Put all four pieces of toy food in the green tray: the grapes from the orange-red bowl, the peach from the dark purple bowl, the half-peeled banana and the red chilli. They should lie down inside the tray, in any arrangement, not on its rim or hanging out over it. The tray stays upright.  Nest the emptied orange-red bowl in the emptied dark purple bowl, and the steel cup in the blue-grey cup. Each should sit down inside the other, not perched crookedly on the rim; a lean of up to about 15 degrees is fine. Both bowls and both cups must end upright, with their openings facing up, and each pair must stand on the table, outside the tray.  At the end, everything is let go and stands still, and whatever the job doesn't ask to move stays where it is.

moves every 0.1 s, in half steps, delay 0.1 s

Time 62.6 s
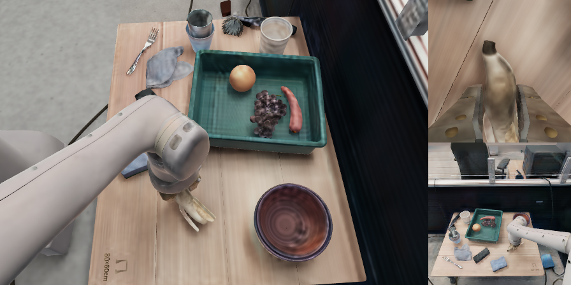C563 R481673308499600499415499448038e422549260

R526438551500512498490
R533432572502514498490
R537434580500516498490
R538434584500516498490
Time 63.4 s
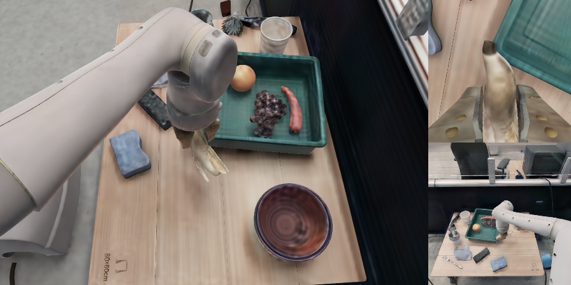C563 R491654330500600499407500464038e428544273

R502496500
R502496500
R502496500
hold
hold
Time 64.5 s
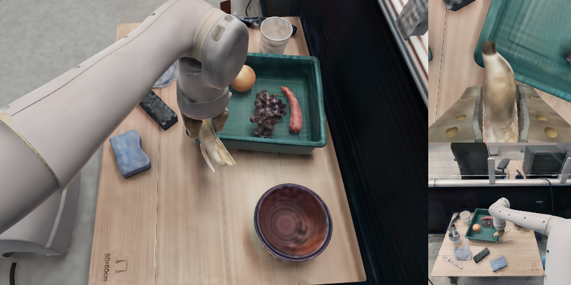C563 R500652343501600500403501475038e435547282

R556518679500520502490e588550636
R532518632500512502490e556536601
R509512558e524518547
R501508512
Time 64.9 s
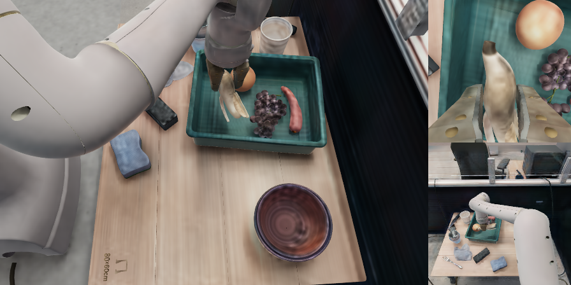C563 R508654368500600500401500485038e448553301

R500506498
R500506498
R498506498
R498504498
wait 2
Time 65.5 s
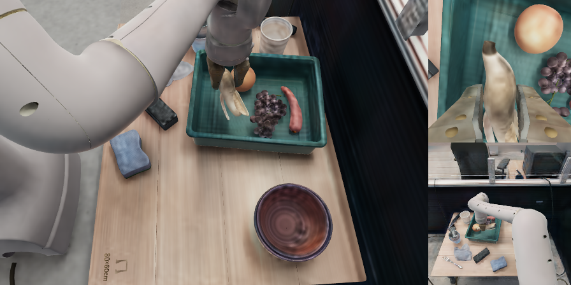C563 R508655368500600500401500486038e450556302

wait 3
R502550500e512524503
R502642500e532572509
R494670498e536586512
R486602499e522552509
R494524504
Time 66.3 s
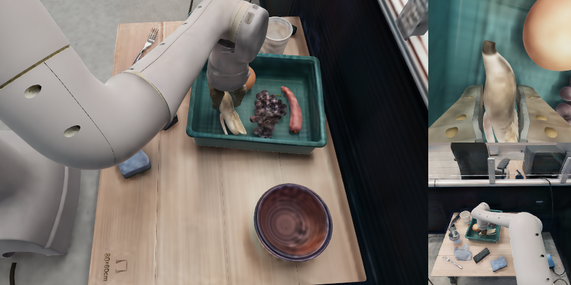C563 R507679367499600499401499485038e453565303

R502498504
R502498504
R502498504
R502498504
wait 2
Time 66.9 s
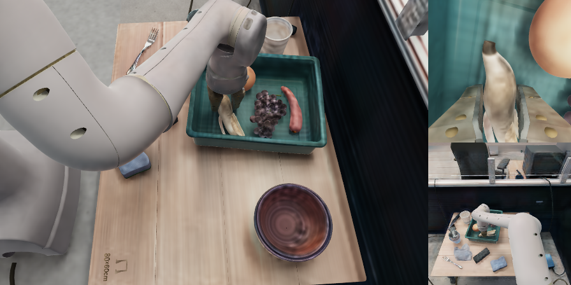C563 R507679368499600500401499485038e454566303

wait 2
R502496500500500498523
R502496500500500498523
R500454500500500500520
R498412500
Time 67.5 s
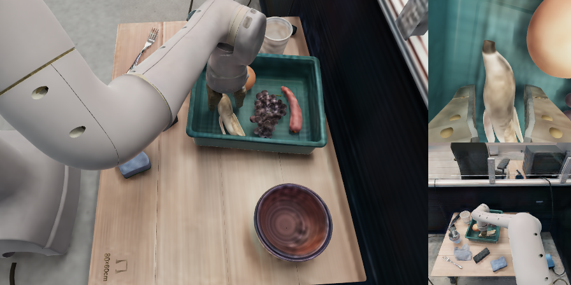C563 R507676368499600499401499486059e453563303

R504390498
R504394492
R505398470
R506400454
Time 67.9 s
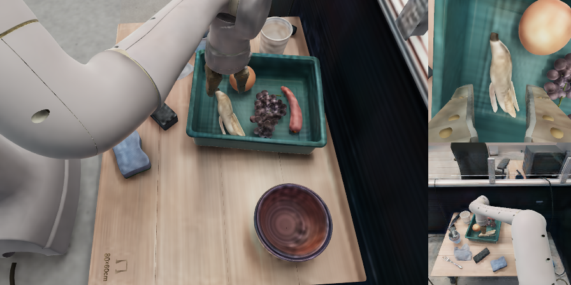C563 R507655366499600499401499485060e448554300

R509404436
R509406432
R509408428e457442468
R509408430e457442474
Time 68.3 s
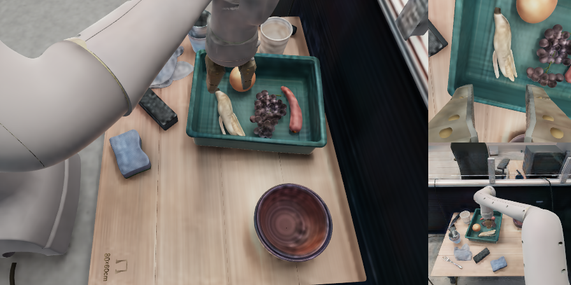C563 R508637353499600500401499485060e441544293

R511408426
R509408426
R506444454
R503480482e488484497
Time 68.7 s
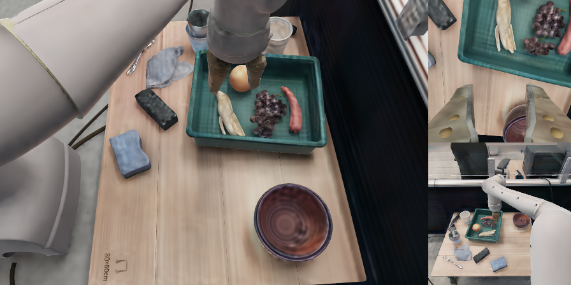C563 R510621341500600500401500486060e434537289

Re498492504
hold
hold
hold
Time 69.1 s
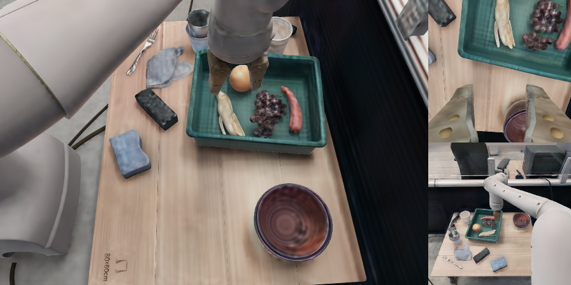C563 R510621340500600500401500486060e433535289

hold
hold
hold
hold
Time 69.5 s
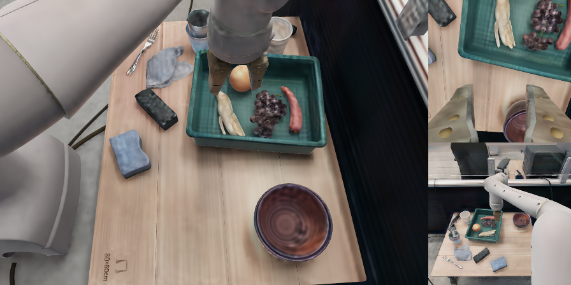C563 R510621340500600500401500486060e433535289

hold
hold
hold
hold
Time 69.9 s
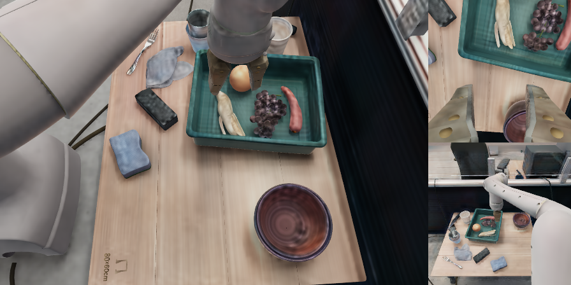C563 R510621341500600500401500486060e433535289

hold
hold
hold
hold
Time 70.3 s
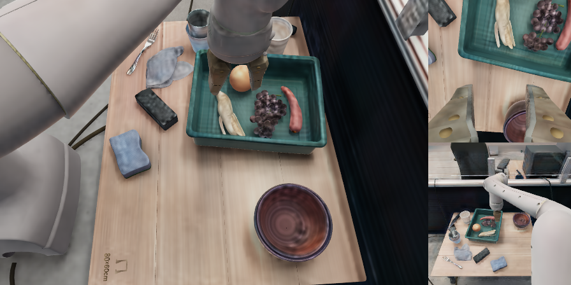C563 R510621340500600500401500486060e433535289

done
